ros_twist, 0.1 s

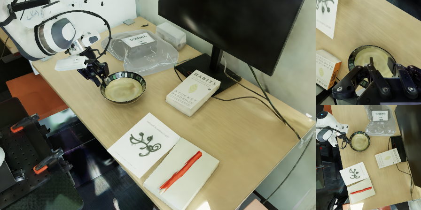R 485 51 132, 21 -30 -93, -48 80 -37, 39. Camera 137 -711 861, 44 52 -73, 77 -64 0

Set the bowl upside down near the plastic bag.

twist: {linear: {x: -0.003, y: 0.094, z: -0.006}, angular: {x: -0.06, y: -0.01, z: 0.08}}
gripper: {position: 0.040}
